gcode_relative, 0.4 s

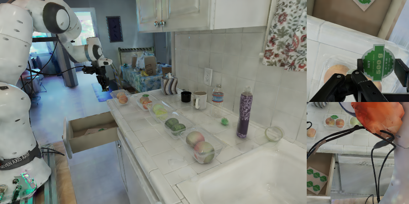R 466 484 124, 10 2 -99, -21 98 0, 49. Camera 166 -698 489, 46 80 -38, 85 -52 -6

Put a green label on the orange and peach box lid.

G91 G1 X74.9 Y-9.3 Z-10.5 A-0.6 B2.8 C-10.9 S8.4
